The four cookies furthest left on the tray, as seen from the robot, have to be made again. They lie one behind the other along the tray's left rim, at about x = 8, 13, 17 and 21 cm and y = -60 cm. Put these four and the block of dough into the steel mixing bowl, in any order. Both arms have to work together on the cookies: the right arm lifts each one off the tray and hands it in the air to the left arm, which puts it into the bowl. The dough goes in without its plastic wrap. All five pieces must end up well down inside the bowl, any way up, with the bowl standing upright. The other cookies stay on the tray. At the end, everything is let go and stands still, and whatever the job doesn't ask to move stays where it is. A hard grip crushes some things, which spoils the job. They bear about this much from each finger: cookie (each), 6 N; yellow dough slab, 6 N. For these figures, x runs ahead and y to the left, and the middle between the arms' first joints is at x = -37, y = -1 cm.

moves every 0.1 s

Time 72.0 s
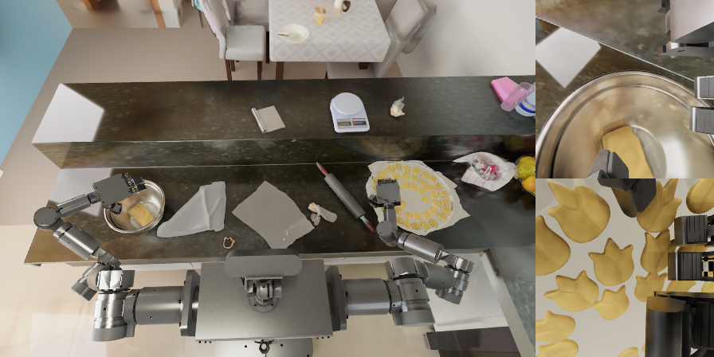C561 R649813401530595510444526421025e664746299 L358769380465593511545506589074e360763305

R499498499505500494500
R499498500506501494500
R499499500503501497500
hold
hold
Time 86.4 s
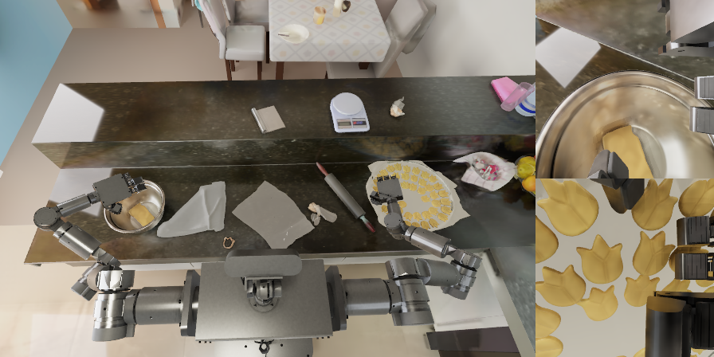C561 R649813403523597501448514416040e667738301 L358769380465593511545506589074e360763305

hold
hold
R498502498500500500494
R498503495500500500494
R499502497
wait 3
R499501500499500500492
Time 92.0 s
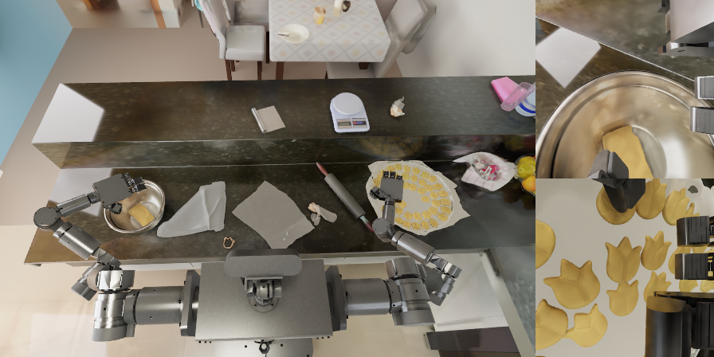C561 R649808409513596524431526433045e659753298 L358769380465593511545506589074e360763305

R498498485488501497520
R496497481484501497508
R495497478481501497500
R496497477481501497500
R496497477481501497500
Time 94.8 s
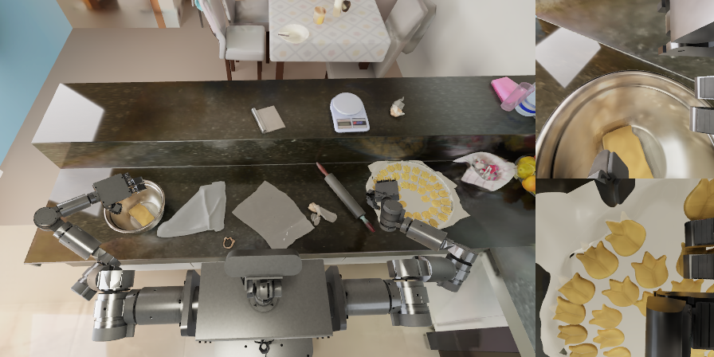C561 R645810393520595476431497428059e665738306 L358769380465593511545506589074e360763305

R496500501501500503500
R498500501
hold
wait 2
R498500500
R498499501
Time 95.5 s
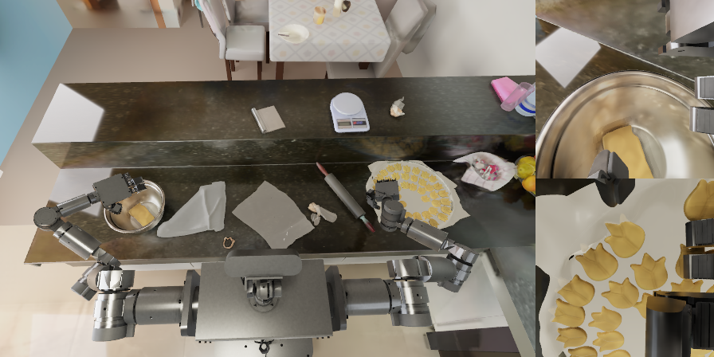C561 R645810394519595477431497428059e665738306 L358769380465593511545506589074e360763305

R499498501
R499497500
R499497500
R499497500
R499496500
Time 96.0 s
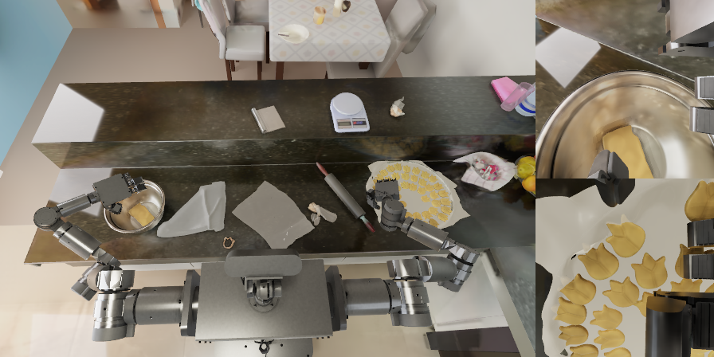C561 R644809393519595477431496428060e666737306 L358769380465593511545506589074e360763305

R499496500
R499496500
R500496500
R500497500e501494503
Re501495503
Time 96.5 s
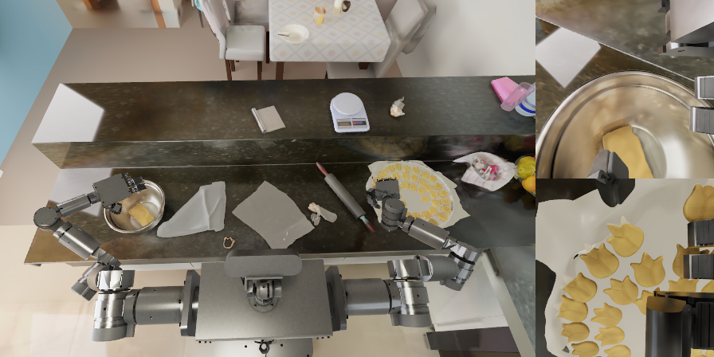C561 R644807393518596477431496428060e666735307 L358769380465593511545506589074e360763305

hold
hold
hold
R504502499499500499500
R509504498499500497500
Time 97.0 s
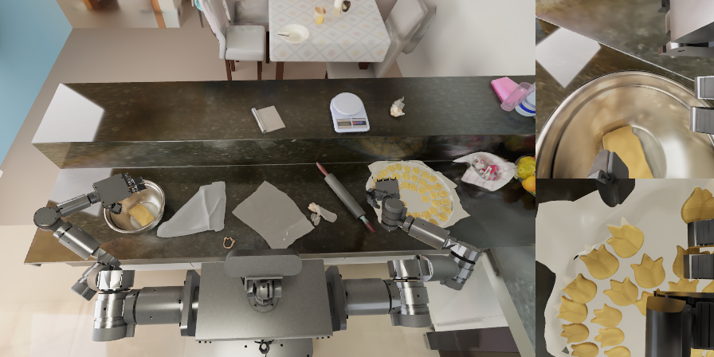C561 R644808394519595477431496428060e666735307 L358769380465593511545506589074e360763305

R506506499
R501506500
R500505500
R500504500
R500503499
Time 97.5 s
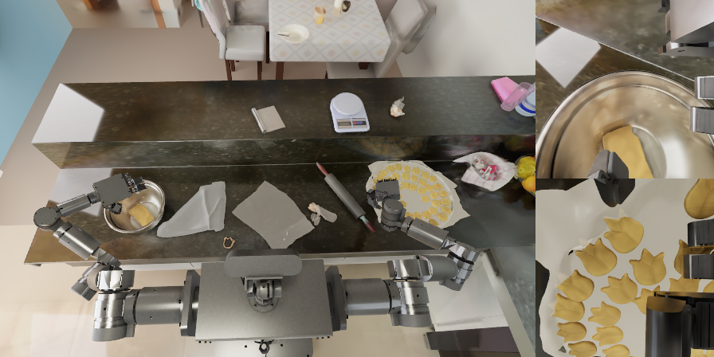C561 R645810394520595477431497428060e666736307 L358769380465593511545506589074e360763305

R500502500
R500502500
R501501500
hold
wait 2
R497499500500500501500
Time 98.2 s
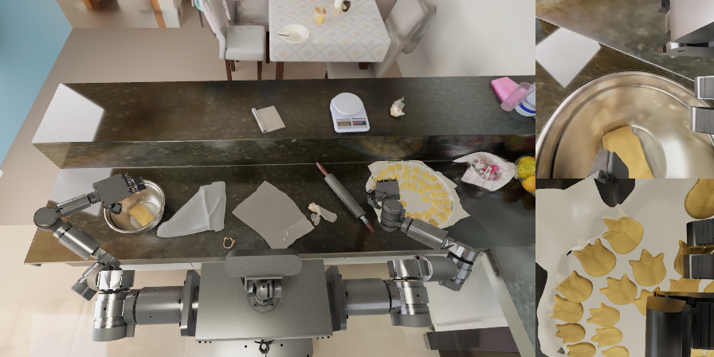C561 R645810394520595477431497428060e665737307 L358769380465593511545506589074e360763305

R495499501500500502500
R496499501
R496499501500500501500
R496499501
R497499501
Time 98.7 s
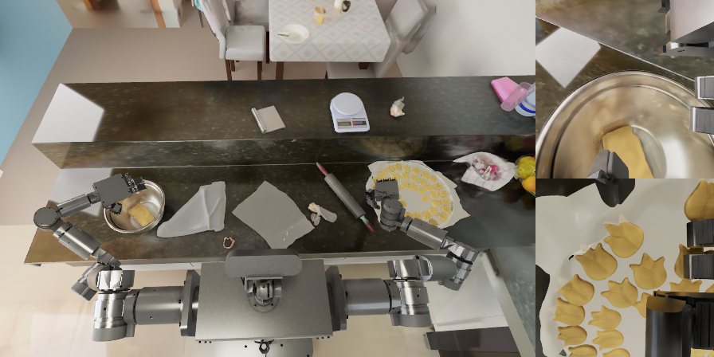C561 R644810394520595476431496428060e665737307 L358769380465593511545506589074e360763305

R498499501
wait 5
R499499500
R499498500
R499498500
R499498500
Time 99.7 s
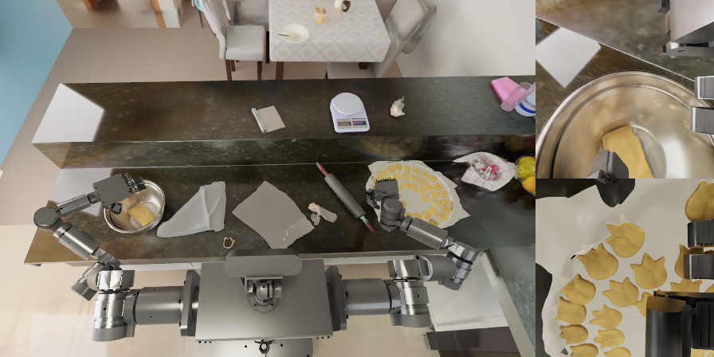C561 R644809394520595476430496428060e665736307 L358769380465593511545506589074e360763305

R499497500
R499497501
R499497501
R499496500
R499496500
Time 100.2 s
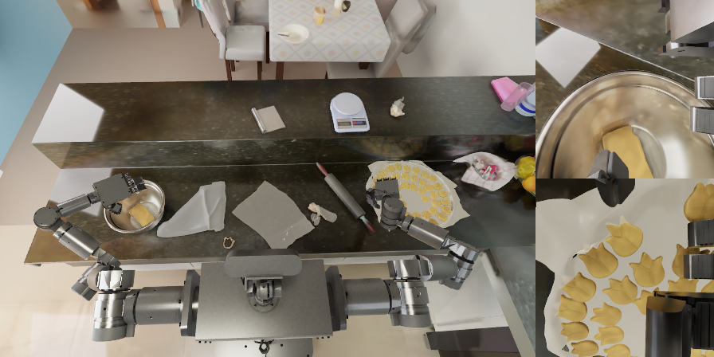C561 R644808394519595476431496428060e665735307 L358769380465593511545506589074e360763305

R499497501
hold
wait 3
R499499500
R498497500
R500496501501498501500
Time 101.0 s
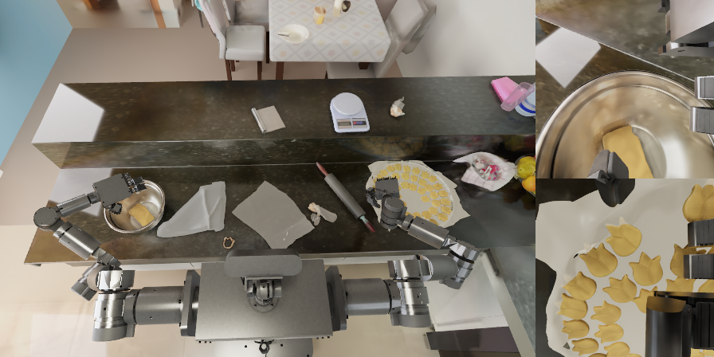C561 R643806394519595476431496428060e666734307 L358769380465593511545506589074e360763305

R501497502501496501500
R502498503500493500500
R504498504500491500500
R505499504500489500500
R505500504500489500500
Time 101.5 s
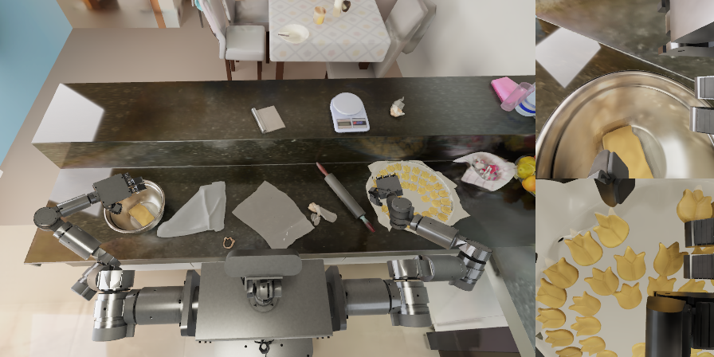C561 R645805397522596481443496418059e669727305 L358769380465593511545506589074e360763305

R505500505500489499500
R505500505499489499500e504483499
R504500505499490500500e503485499
R504499505500490500500
R503499503500493500500
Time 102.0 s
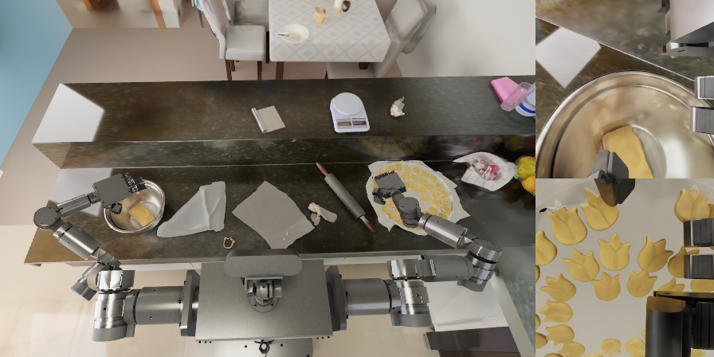C561 R647805400525596485460496408058e671721304 L358769380465593511545506589074e360763305

R502500502500496500500
hold
hold
hold
hold
R501501502500496499500
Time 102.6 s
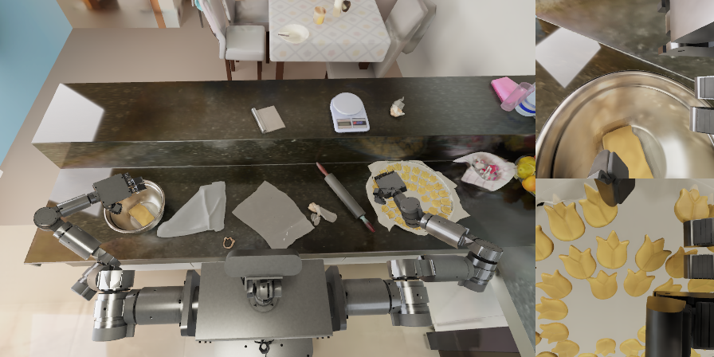C561 R647805400526596486463496407058e671720303 L358769380465593511545506589074e360763305

R502502504500493500500
R503503504500492500500
R503504504500492500500
R503505503500494500500
R503505502500496499500
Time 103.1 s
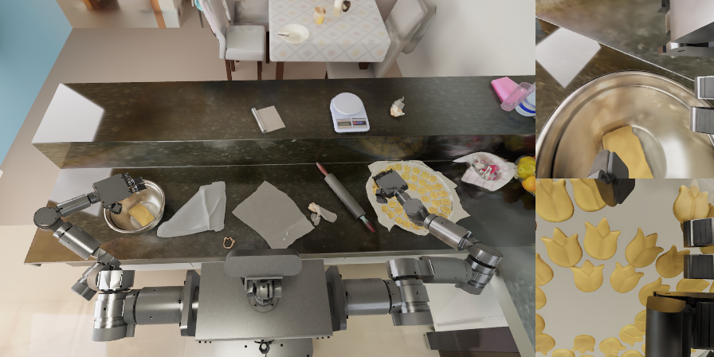C561 R648806402527596489475496403058e671723301 L358769380465593511545506589074e360763305

R503505501
R503504501
R504503501
R505502502
R505501502
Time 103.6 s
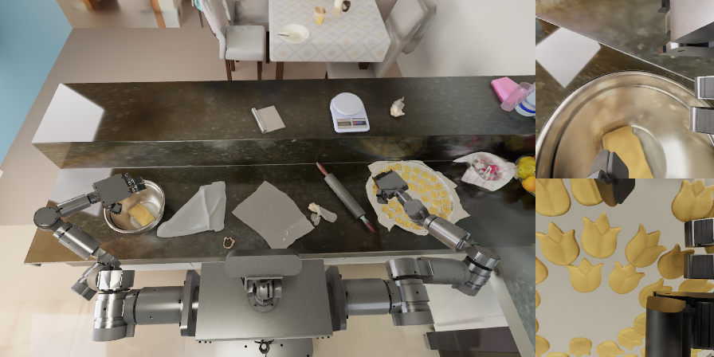C561 R650808403527596489476495403059e671726300 L358769380465593511545506589074e360763305

R505500502
R503500501
hold
hold
hold
R499495505504500503482
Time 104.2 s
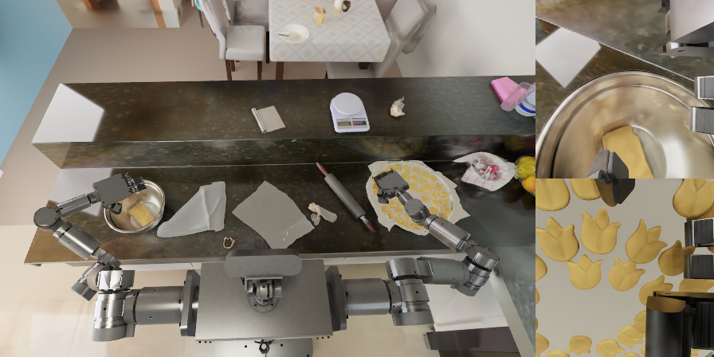C561 R650808404526596490476496403048e669730299 L358769380465593511545506589074e360763305

R497490510508500506482
R495497514512500507506
R493501518514500508500
R497507507508501506500
R494509508509502509500
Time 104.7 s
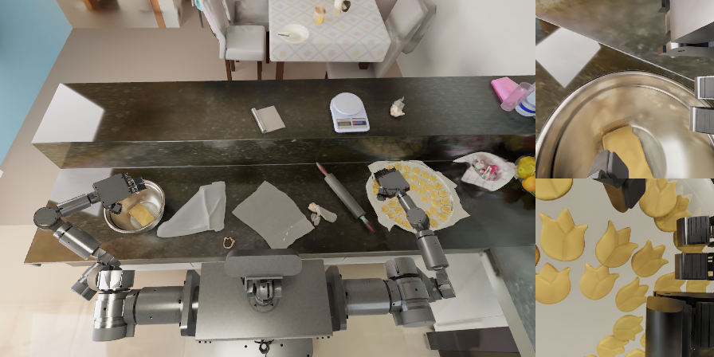C561 R649808410514599508475512404039e651763288 L358769380465593511545506589074e360763305

R492505517514501510500
R485504518515500514500
R489502518514500513500
R493504510507500507500
R497504503
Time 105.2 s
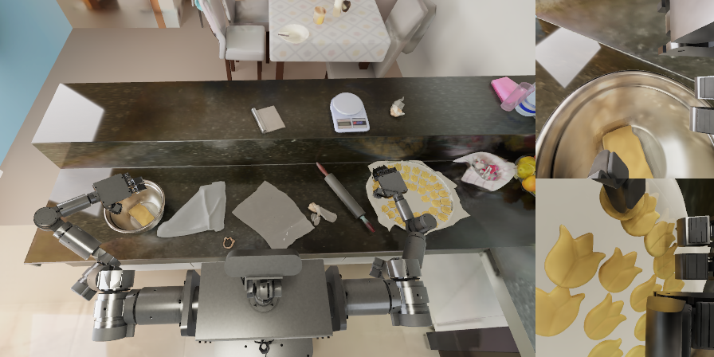C561 R645810417498596528472526408039e629775298 L358769380465593511545506589074e360763305

R499505500
R500503500
R504502499500508500500
R508501499500515500500
R509502497500520500500
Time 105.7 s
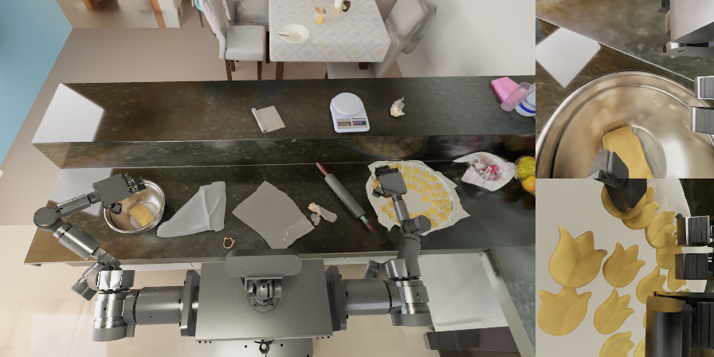C561 R647810417502596529458527413039e622777296 L358769380465593511545506589074e360763305

R511502496500523499500
R511501496500525499500
R511502495500526500500
R508502495500524501500
R506501495500523501500
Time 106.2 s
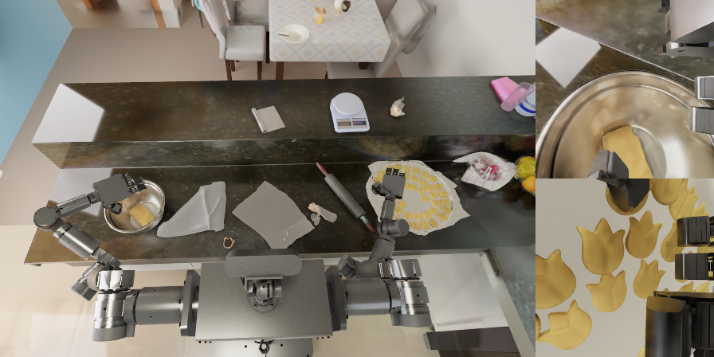C561 R654810415517595524424528442038e595779299 L358769380465593511545506589074e360763305

R503501496500519501500
R500499500501515502500
R499498500501508502500
R497496501
R498493499
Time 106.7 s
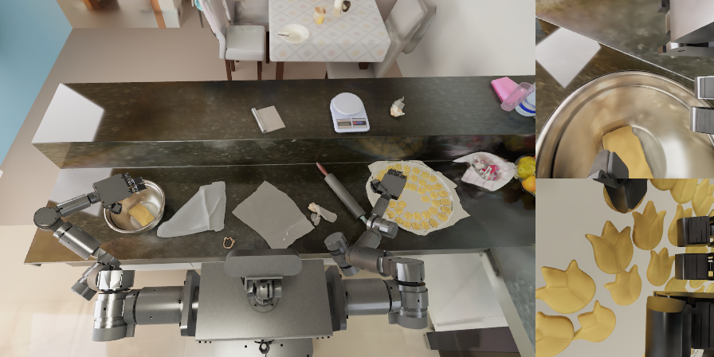C561 R655810414520596521414527457039e579769311 L358769380465593511545506589074e360763305

R496490500
R498495500
hold
hold
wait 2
R498500498495495498500
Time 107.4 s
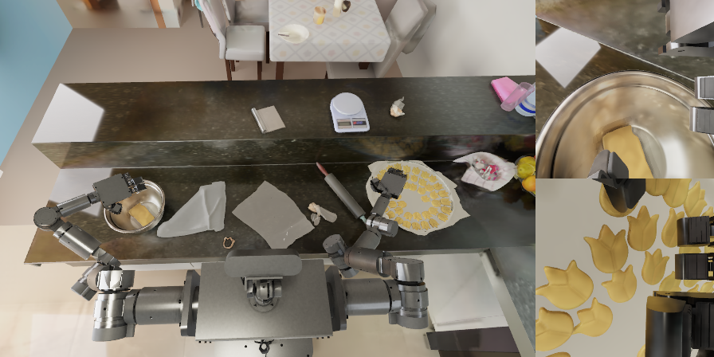C561 R653807414519596520415526455040e582770308 L358769380465593511545506589074e360763305

R500497497492492497500
R500501494493495495500
R491509491489490496500
R489503493485485496500e599501469
R493502492486486497500
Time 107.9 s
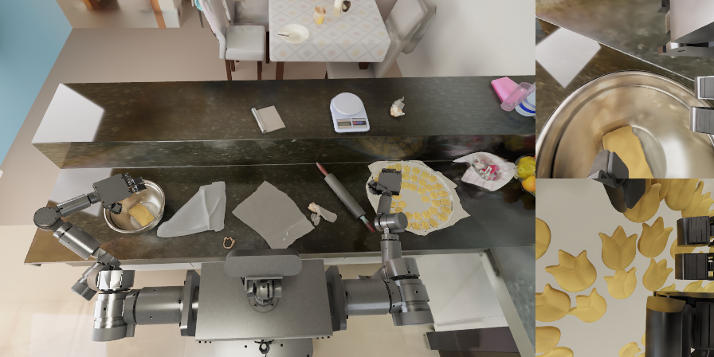C561 R650808411524597505427521435040e618781290 L358769380465593511545506589074e360763305

R494503493488488497500
R498502497493494498500
R501503499
R500503500
hold
